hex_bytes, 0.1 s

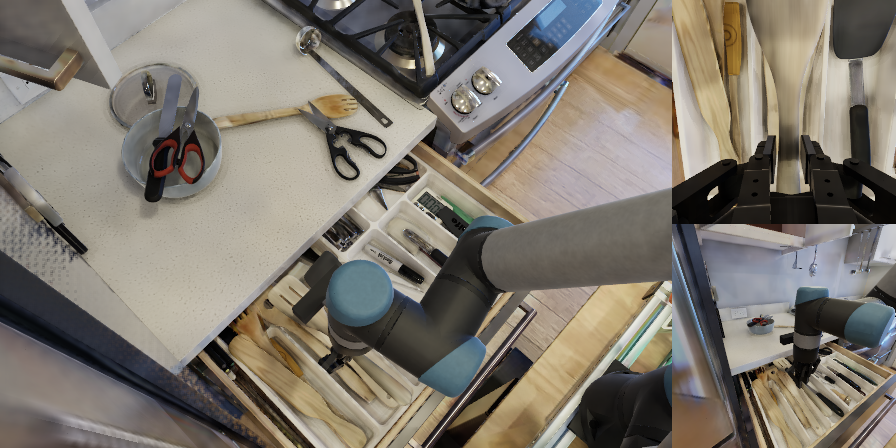R 25 868 207, 0 100 1, 68 0 73, 19. Camera 865, 0 89 45, 100 0 0

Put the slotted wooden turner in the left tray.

83A7FF88D8008277FFFF6
